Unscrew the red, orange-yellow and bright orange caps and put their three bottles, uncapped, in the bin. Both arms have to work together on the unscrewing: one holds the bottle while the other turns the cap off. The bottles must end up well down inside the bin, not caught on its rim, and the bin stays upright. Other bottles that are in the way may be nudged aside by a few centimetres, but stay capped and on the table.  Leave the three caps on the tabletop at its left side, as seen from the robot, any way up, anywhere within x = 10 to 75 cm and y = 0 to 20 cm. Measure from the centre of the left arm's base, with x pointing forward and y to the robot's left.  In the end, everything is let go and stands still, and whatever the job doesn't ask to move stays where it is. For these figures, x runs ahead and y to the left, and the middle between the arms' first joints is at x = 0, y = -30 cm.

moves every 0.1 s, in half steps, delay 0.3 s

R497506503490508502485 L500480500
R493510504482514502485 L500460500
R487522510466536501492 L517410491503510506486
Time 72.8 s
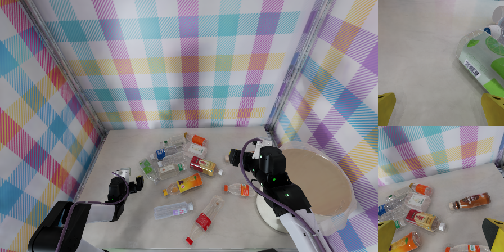C546 R547642350493544589597522496093 L411712362493551586600499509093

R489524512458556498500 L534360488507520513486
R497540509455576495500 L572362469513546527492
R514564503453592491500 L601398447511566541500
R532586490456602494500 L616456423507578554500
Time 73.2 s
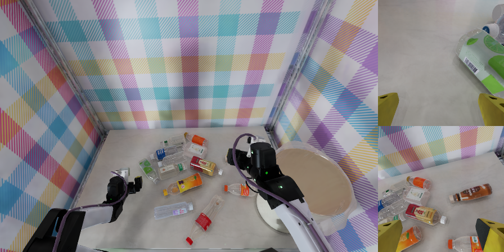C546 R541646353499557582597521486079 L412703360494551586600500507080

R541592481460606498500 L620484416507584559500
R550588471465604511500 L619492412514584561500
R549580467469600520500 L617484413522586558500
R547572462471596527500 L617476416531586555500
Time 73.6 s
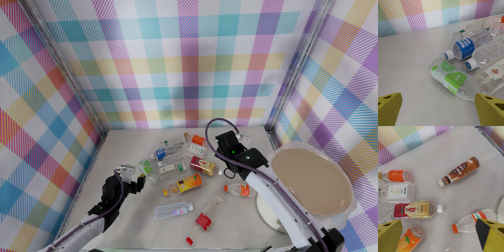C546 R538657357524574562586513451079 L427687354512542590596517479079

R545572462469594534500 L616472417536586552500
R536580460465594536500 L616470417542584549500
R526586459462592536500 L616470415546584547500
R522592457461590529500 L612468416550580543500
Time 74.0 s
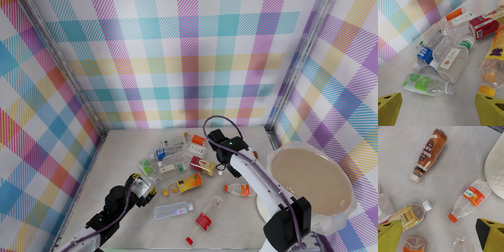C546 R542671356538586535554510416079 L446684341539539584572544446079

R519594454459588525500 L608464420553578537500
R519590454459574513500 L592460433551566527500
R519588454461560506500 L583454446548558519500
R516568454465538499500 L564450465541542509500
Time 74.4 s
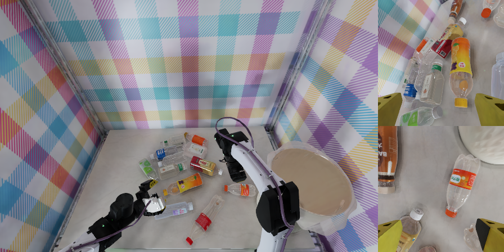C546 R547687354528596503506501400079 L466681327565536566527571435079

R515552453469524495500 L551444476535532501500
R512530459476514493500 L535440489527520492500
R512518464480508495500 L527440498521514490500
R512512467482506496500 L521444501517510488500
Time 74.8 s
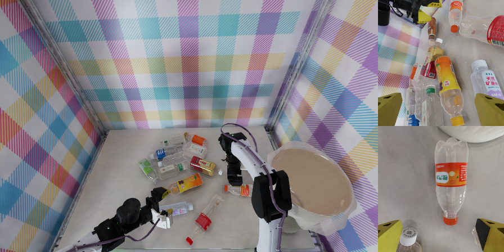C546 R549698352523596486483490402079 L475683319575537555502581442079

R512512467482504496500 L521446501514508488500
R512512467482504496500 L518446501513508487500
R514512469483504495500 L518448501513506487500
R512510470483504495500 L516454501510506490500
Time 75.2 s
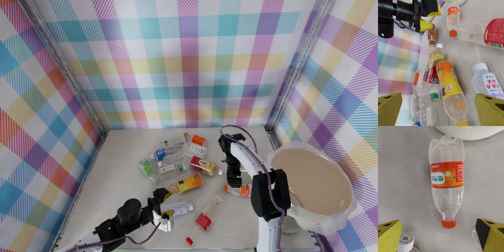C546 R549699352523596485482489402079 L476682318577536553500583445079

R511506474484504496500 L510470498507504493500
R507500479489502497500 L504486499
R505496486493500499500
R503496491
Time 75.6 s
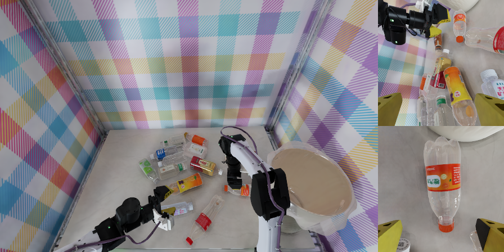C546 R549701350524595481480486403079 L478676319579530553502586449079

R500496497 L499504499
L499504499
L499504499
L497504500
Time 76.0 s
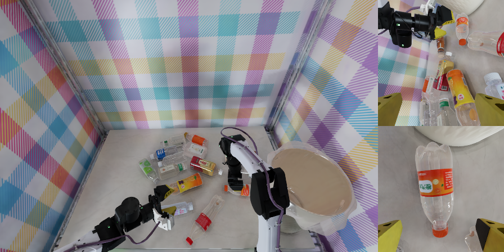C546 R550701348525594477479482404079 L479675319580528553503586450079

L497504500
L497504500
L497504500
L497504500
R504522501501488487500 L497504500
R511546500500478475500 L497504500
R525580494500480472500 L497504500
R534602502504482476500 L497504500
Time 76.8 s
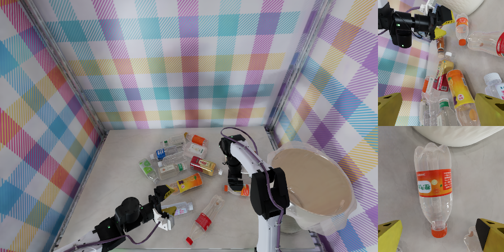C546 R550701347525594476479481404079 L479675318580528553503586450079

R533592512508488483500 L499504501
R526570525513490487500 L499506501
R518540534515492493500 L499506501
R513522532514494494500 L499506501
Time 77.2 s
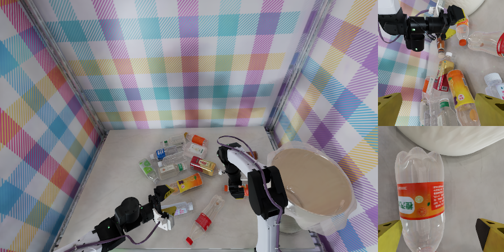C546 R554713341536589471484476404079 L479674318580528553503586450079

R510514527511494494500 L499506501
R510512521508494494500 L500506500
R510510518507494493500 L500506500
R510510518507494493500 L500506500
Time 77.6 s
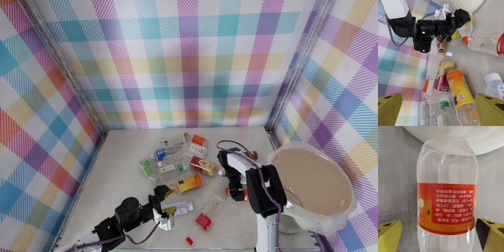C546 R555717343537589474484479404079 L479674318580528553503586450079

R509508514506496494500 L499506501
R506508508 L500504500
R503504506 L500504500
L500504500
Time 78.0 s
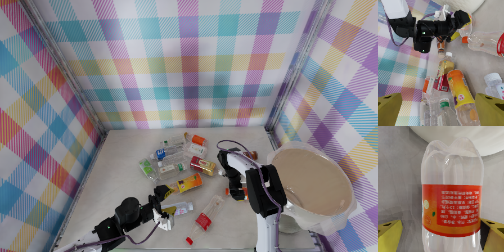C546 R556718344538589477486481403079 L479674318580528553503586450079

R499500501500500500460 L500504500
R500500500500500500460
R500500500500500500460
R499498499500500500460
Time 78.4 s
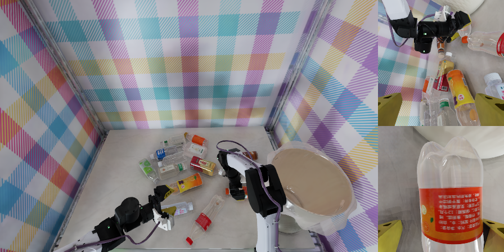C546 R556719345540589478486482402060 L479674318580528553503586450079

R499498499500500500460
R499498499500500500460
R499478499 L500498503499500501500
R499456499 L500494506496500501500
